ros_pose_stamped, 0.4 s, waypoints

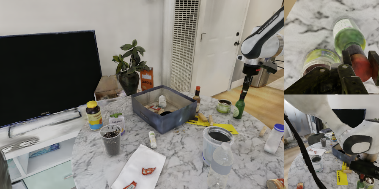R 469 -362 172, 0 -1 -100, -17 99 -1, 25. Camera 267 612 584, 65 -61 -44, -69 -72 -2
pose: {position: {x: 0.4692, y: -0.3622, z: 0.1718}, orientation: {x: -0.084, y: 0.996, z: -0.003, w: 0.000}}
gripper: {position: 0.0248}

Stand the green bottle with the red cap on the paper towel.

pose: {position: {x: 0.4653, y: -0.3600, z: 0.2225}, orientation: {x: -0.083, y: 0.997, z: -0.001, w: -0.001}}
gripper: {position: 0.0004}
